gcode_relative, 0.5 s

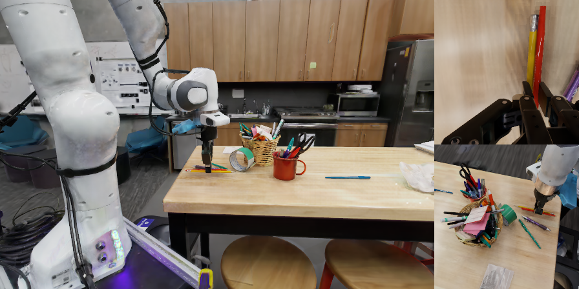R 378 -30 28, 2 -1 -100, 83 55 1, 14. Camera -191 -515 323, 76 59 -26, 61 -79 -1

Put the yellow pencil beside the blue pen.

G91 G1 X-0.1 Y-0.1 Z-0.3 A0.0 B0.0 C0.0 S0.0
